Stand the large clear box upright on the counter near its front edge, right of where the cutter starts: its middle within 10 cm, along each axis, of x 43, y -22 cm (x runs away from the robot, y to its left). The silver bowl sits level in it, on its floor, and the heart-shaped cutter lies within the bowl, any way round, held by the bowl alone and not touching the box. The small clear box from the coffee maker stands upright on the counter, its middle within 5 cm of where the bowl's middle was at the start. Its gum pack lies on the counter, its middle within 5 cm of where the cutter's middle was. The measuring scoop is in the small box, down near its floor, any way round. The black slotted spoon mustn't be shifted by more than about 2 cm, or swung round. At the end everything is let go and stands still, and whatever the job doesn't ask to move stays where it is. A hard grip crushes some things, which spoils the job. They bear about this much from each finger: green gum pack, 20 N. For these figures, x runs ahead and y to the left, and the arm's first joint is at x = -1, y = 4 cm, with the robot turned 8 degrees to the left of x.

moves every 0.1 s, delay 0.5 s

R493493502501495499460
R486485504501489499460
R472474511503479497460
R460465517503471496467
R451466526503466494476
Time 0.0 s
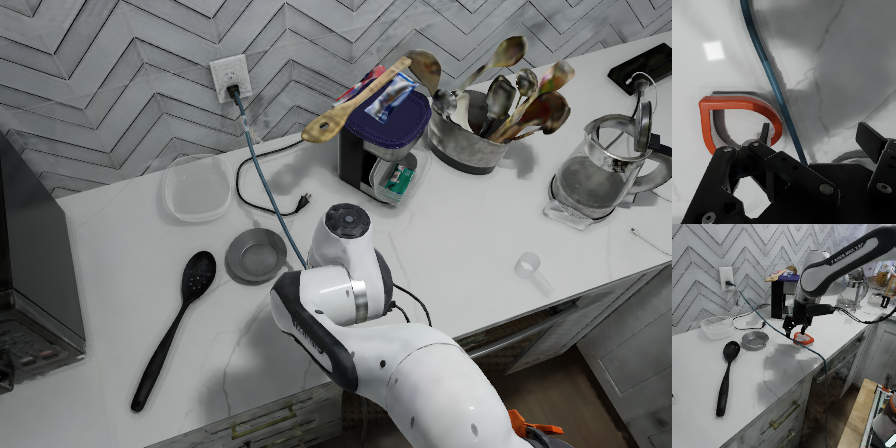C560 R492770359486599501403486479088e542657255

R446471534503463494485
R443484545503462493495
R441494553502462493500
R439506561502463492500
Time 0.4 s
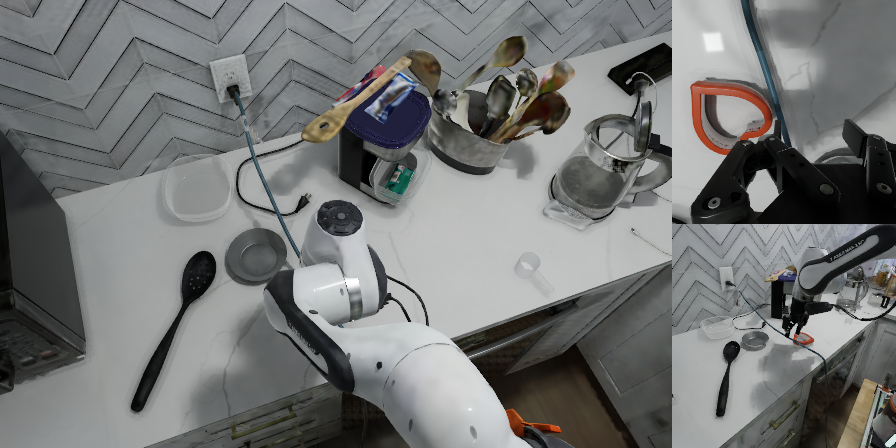C560 R488766360486599503406488467062e541657256

R437514567502463492500
R435517570502463492500
R434517571502463492500
R433513571503463493500
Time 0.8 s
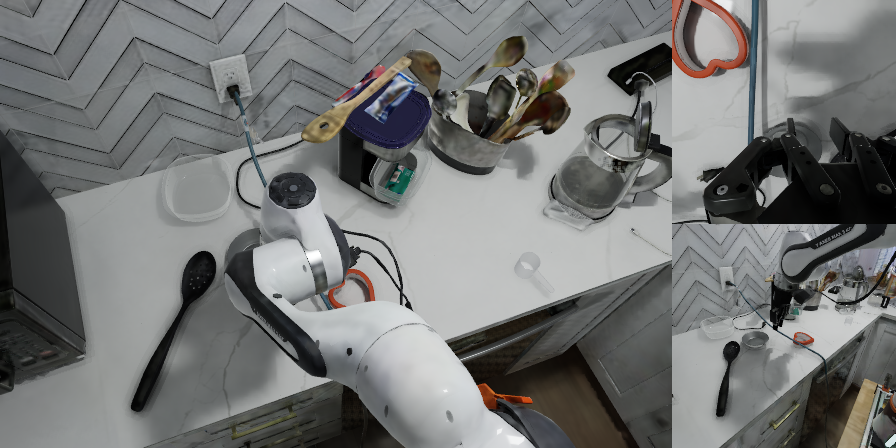C560 R472756367489599505424494436042e535658263

R432509570503462493500
R435504566503463493500
R436501563503464493500
R446497555504470495500
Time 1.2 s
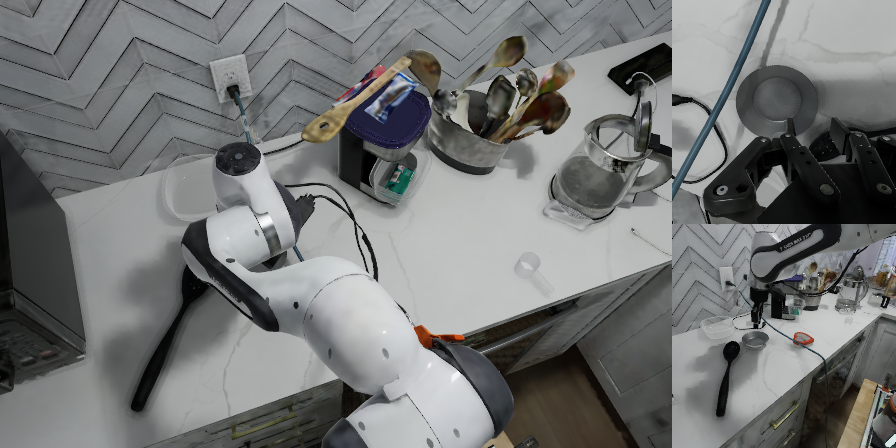C560 R454759384493600506452502412042e522665281

R451489552505475498500
R464477543506484501500
R474468535506491503500
R486468523505496502500
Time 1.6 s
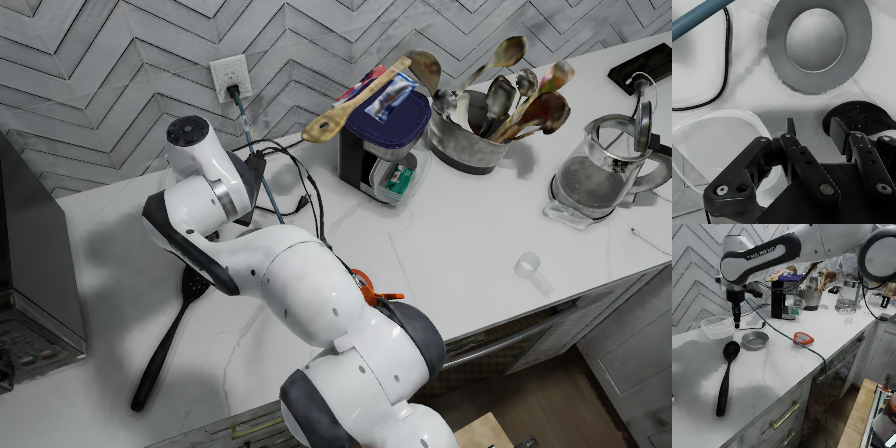C560 R436764400497600507488506401042e509680298

R494482511502497500500
R497494506
R498501504
R497500504
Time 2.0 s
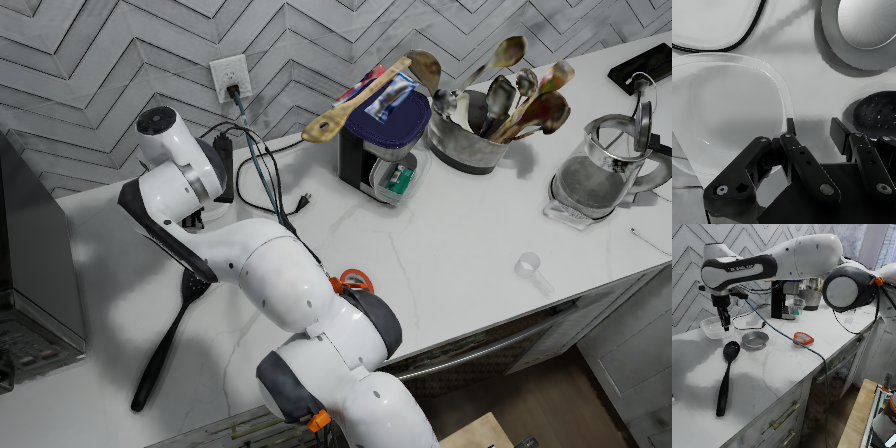C560 R424768409500600507511507401042e499698310

R497496504
R498492502
R499491501
R500493499
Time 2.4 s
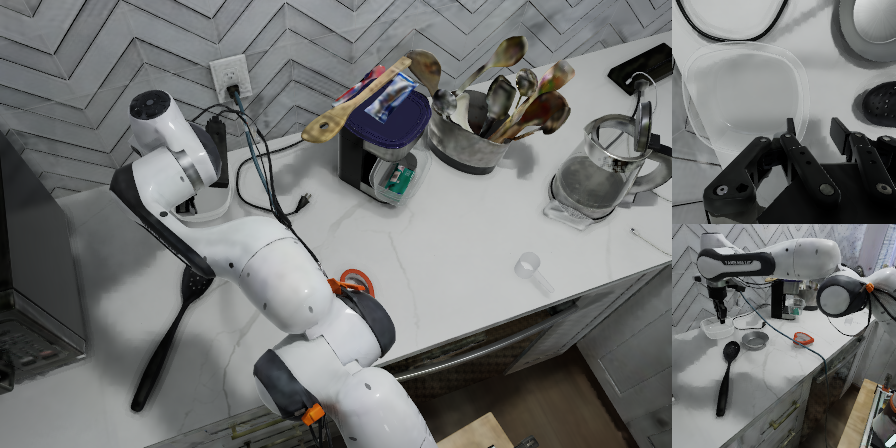C560 R423762413499600509513509401042e498704312

R501497499
R501500498
R502501498
R502501498
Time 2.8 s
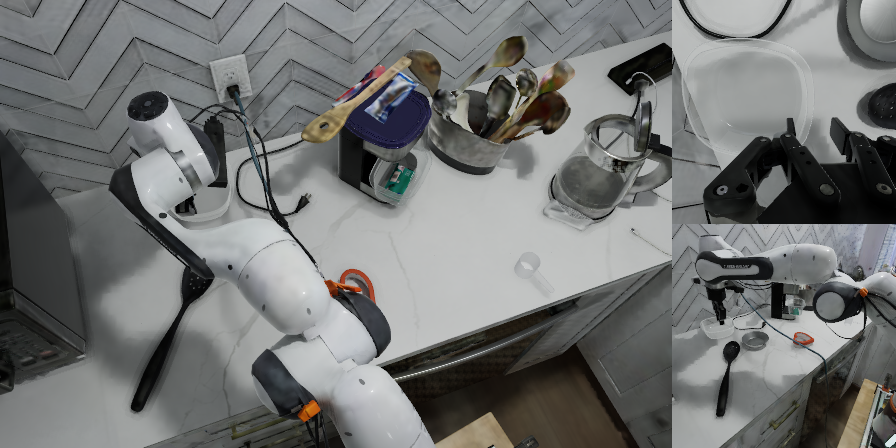C560 R422763414499600510515510402042e496707313

R502501498
R502501498
R502501498
hold
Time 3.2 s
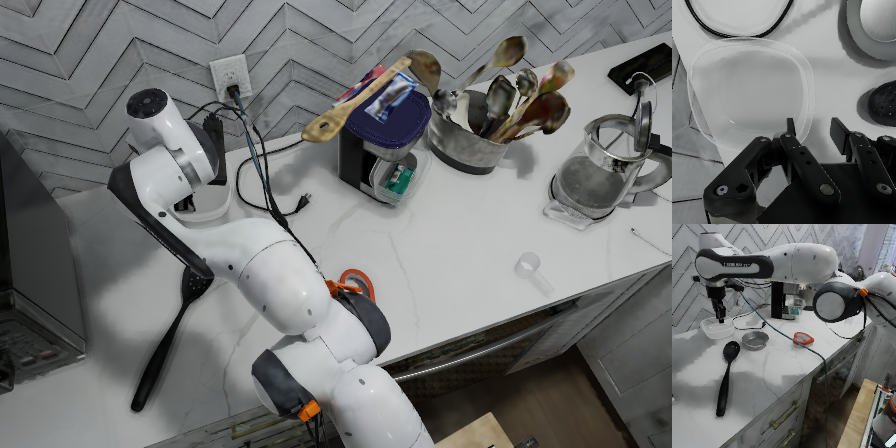C560 R421762414499599510515510402042e496707313

hold
R501498500
R500497500
R500498501
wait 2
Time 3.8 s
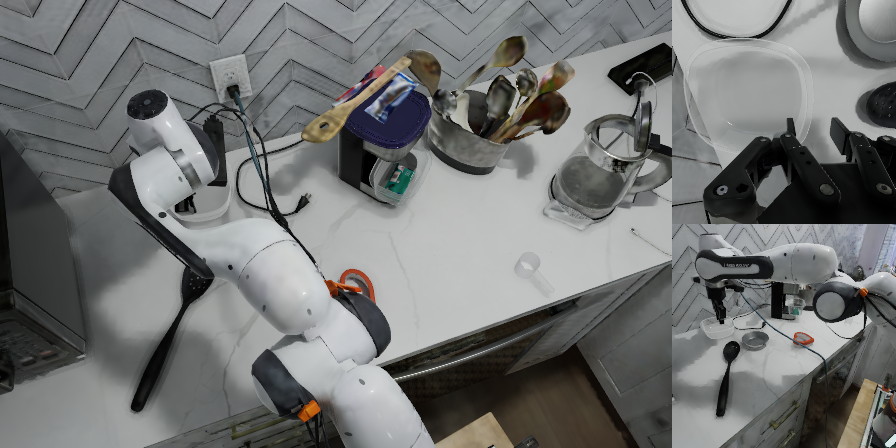C560 R422763414499600510515510402042e496707313

R499501502
R499501502
R499501502
hold
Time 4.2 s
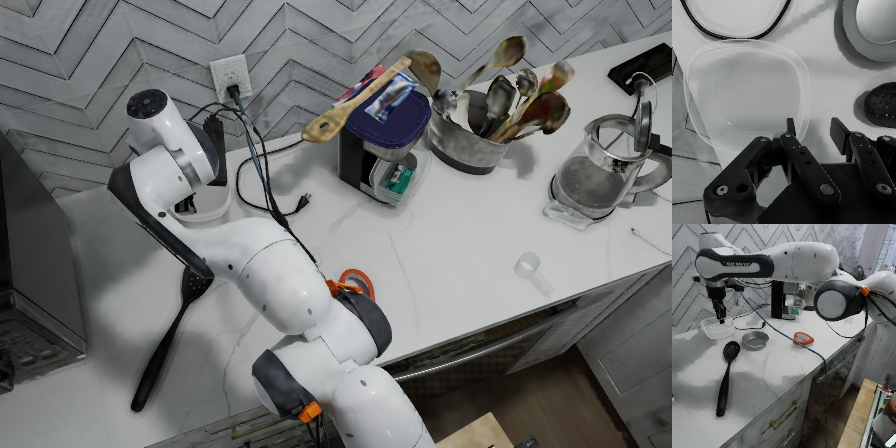C560 R422762413499600510515510402042e497706312

hold
hold
R498508501
R497515501500502501500
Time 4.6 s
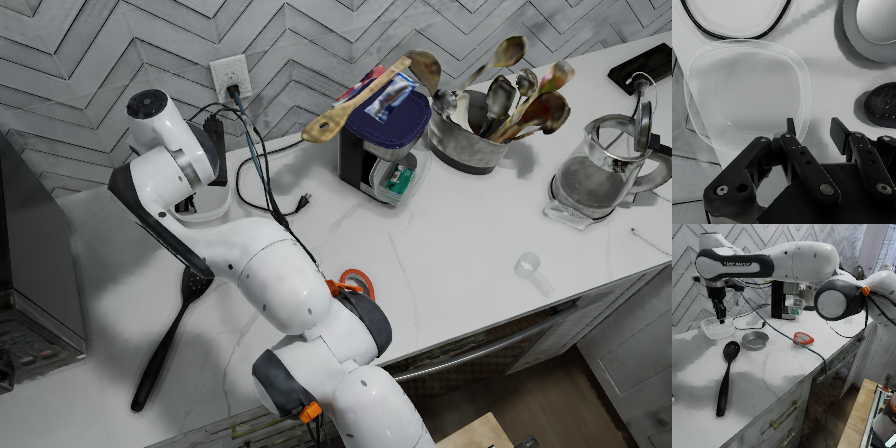C560 R422762413499600510515510402042e497706312

R496529501
R496540501
R497541500499503500500
R498539500499503500500
R498531501500503500500
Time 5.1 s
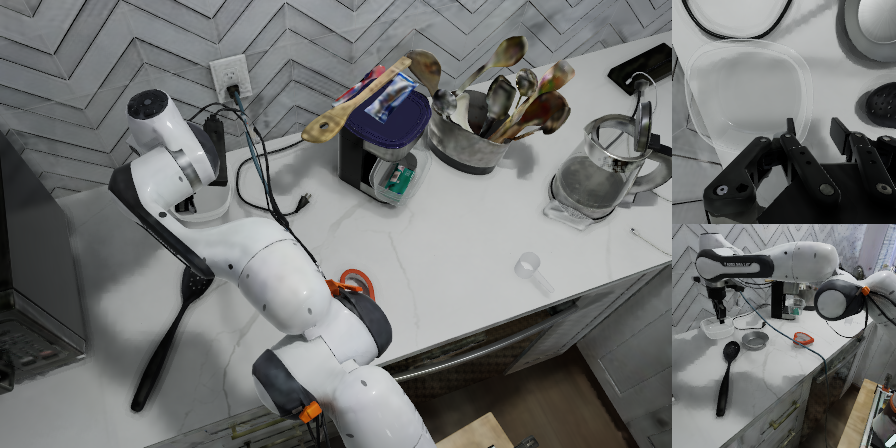C560 R422763414499599510515510402042e497706312

R498524502500503500500
R498515502
R498508503
R498504503
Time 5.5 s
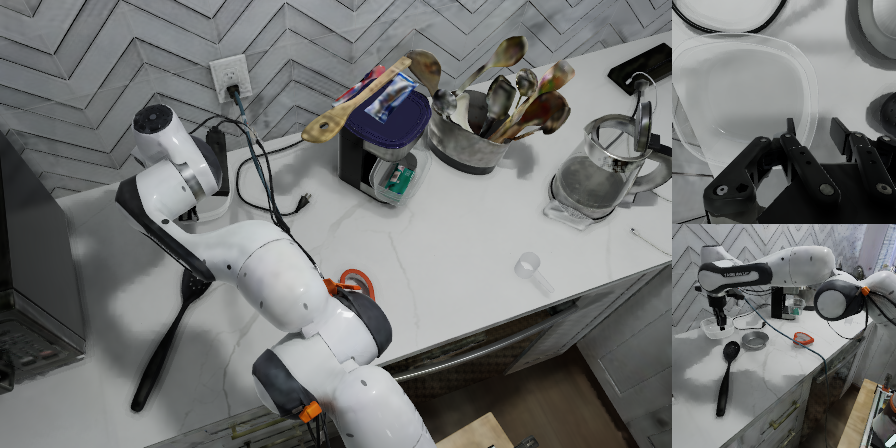C560 R421773414499599510515510402042e497706313

R498503503
R498503503501503501460
R498503503501503501460
R499503502501502500461
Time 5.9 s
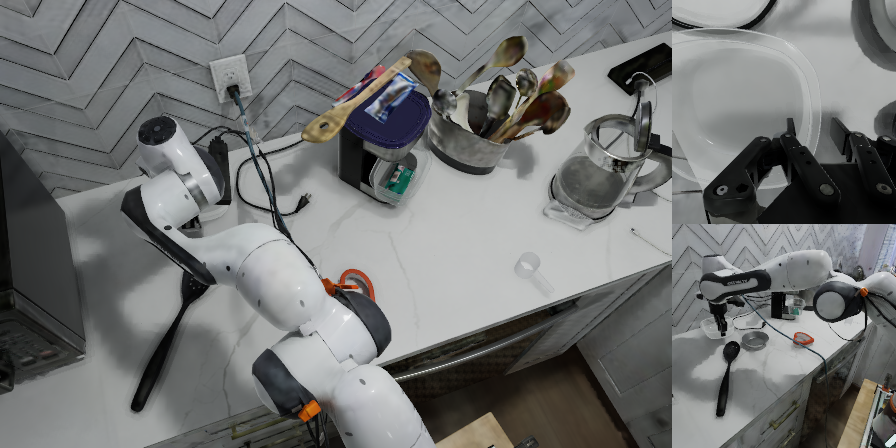C560 R421780414499600509515509402042e497707313

R500502501500501500470
R500502501500501500479
R500501501500500500487
R500502500500500499488
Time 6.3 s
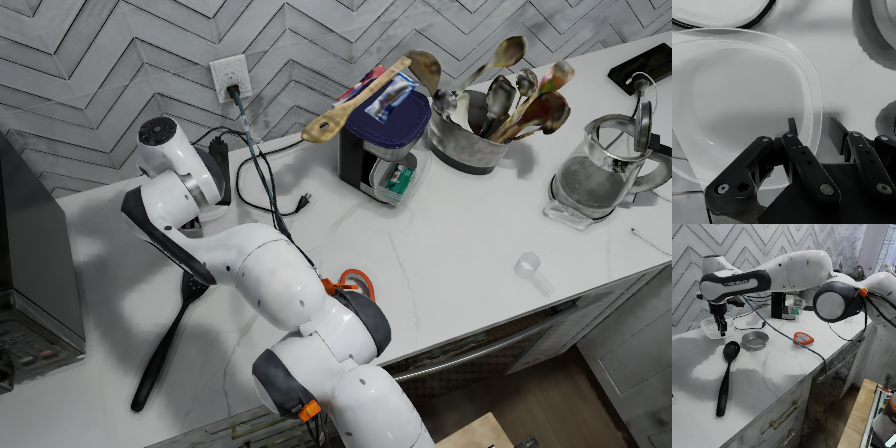C560 R421780414499600510514510401035e497707313

R500502500500500499488
R500502500500500499488
hold
hold
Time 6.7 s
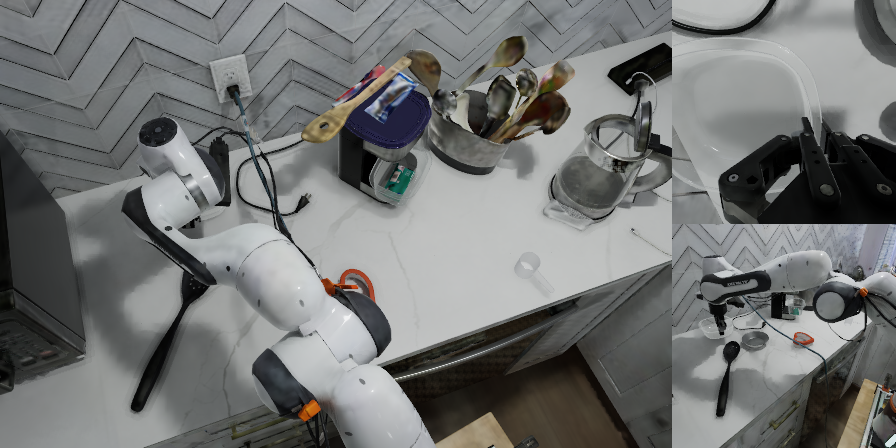C560 R421780414498599510512511401012e497707313

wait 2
R501493498
R502484496
R506467487
R510451478
R517443463
R524441450
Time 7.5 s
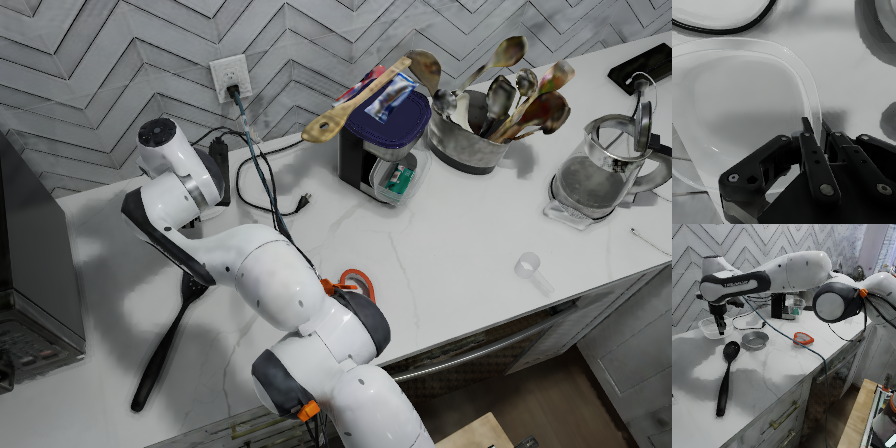C560 R420780415499599511512511401012e496707313

R526450447
R526460450
R521475461
R515487472
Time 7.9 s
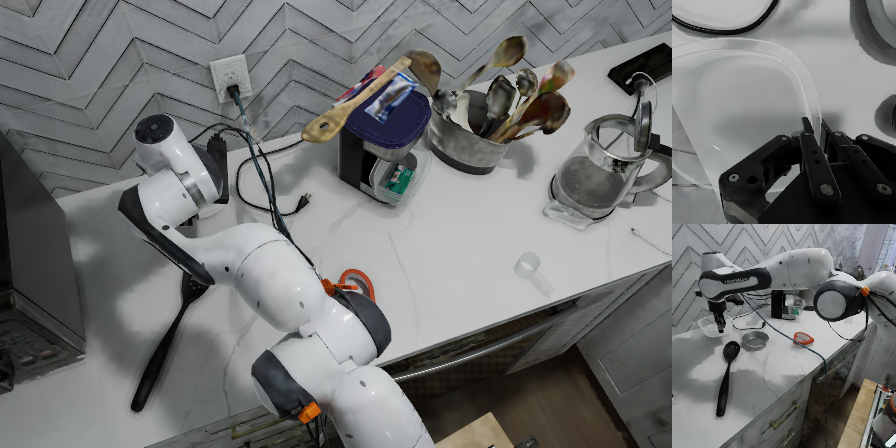C560 R420775414498599512512512401012e497704311

R509493481
R505495487
R503494490
R504494490
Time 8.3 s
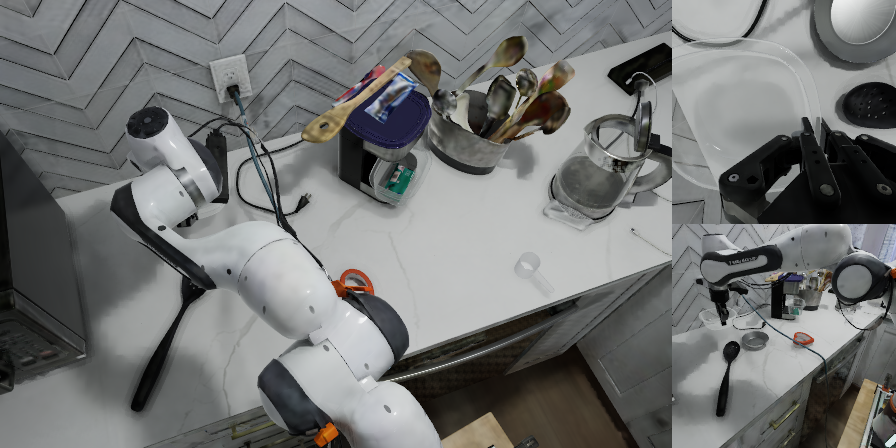C560 R425762404500599511512511401012e501690304

R504497490
R504501491
R502505494
R501506498
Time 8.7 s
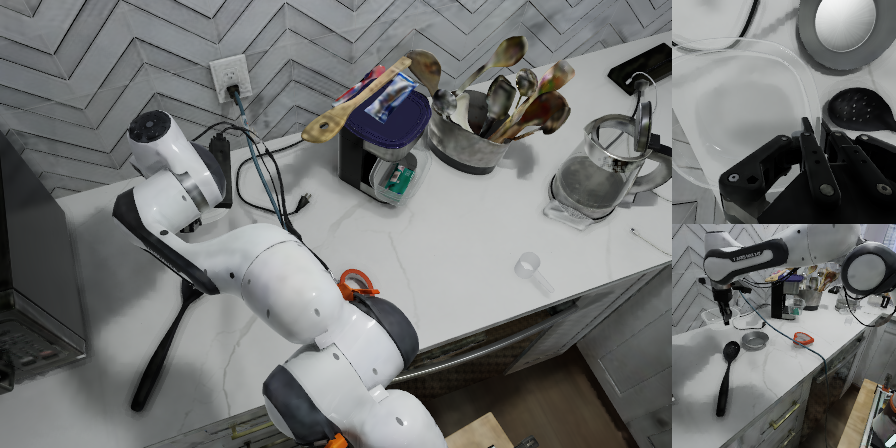C560 R427760401500599511512511401012e504685301

R500505501
R499502502
R498500502
R497499502
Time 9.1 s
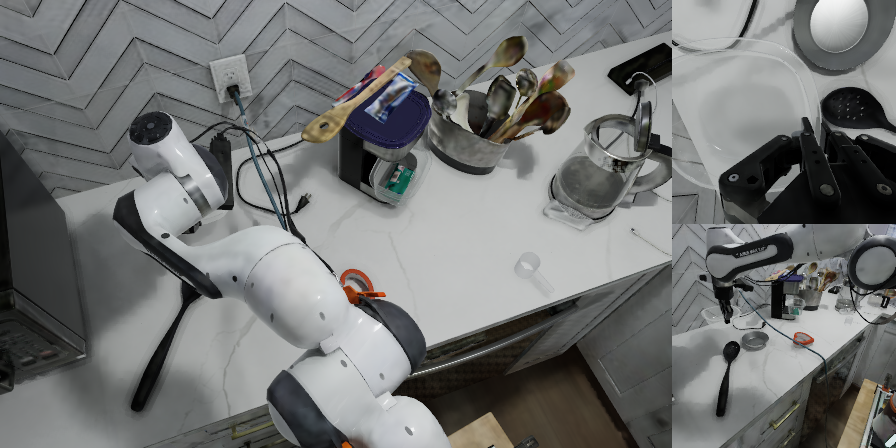C560 R428758399499599511512511401012e505682299

R497499502
R497499502
R498499502
R498499503
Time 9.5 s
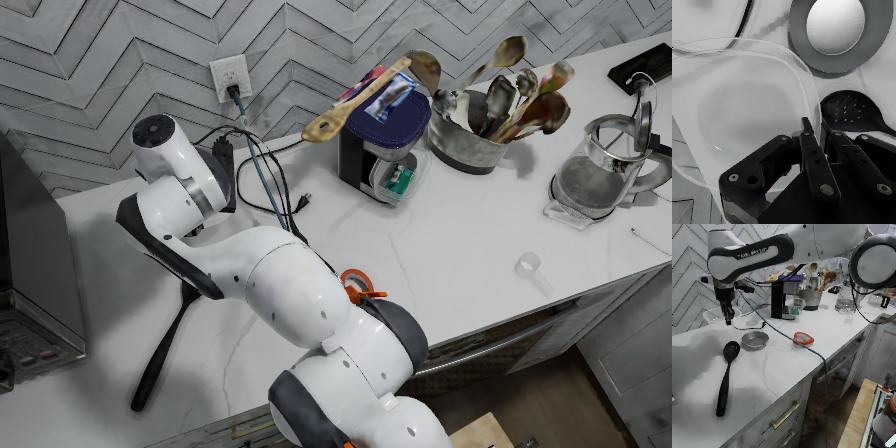C560 R428759398500599511512511401012e506682299

R498499503
R498500502
R499501502
R499502501
R500502501
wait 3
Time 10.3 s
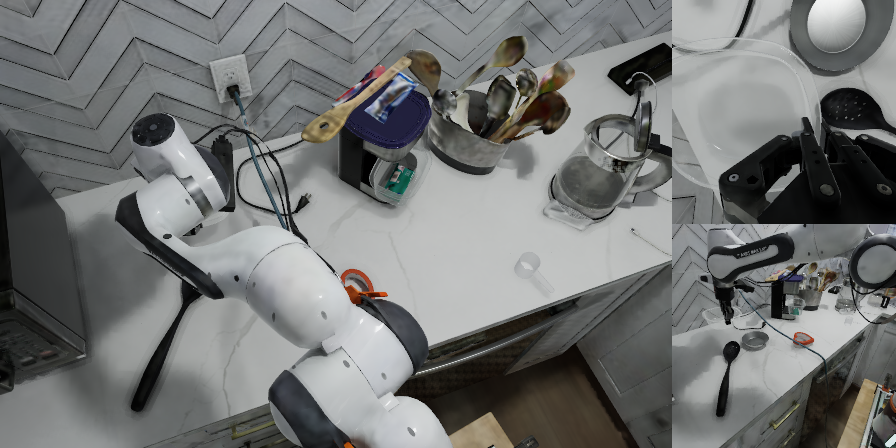C560 R428758398499599511512511401012e506682299

hold
hold
hold
R501500498
